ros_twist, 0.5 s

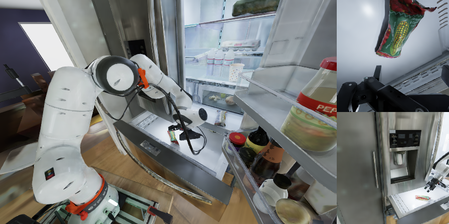R 543 -188 -85, 30 62 -73, -64 69 33, 88. Camera -74 -431 535, 76 34 -56, 34 -93 -10

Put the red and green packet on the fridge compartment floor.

twist: {linear: {x: 0.000, y: 0.010, z: -0.015}, angular: {x: 0.01, y: -0.02, z: 0.01}}
gripper: {position: 0.089}
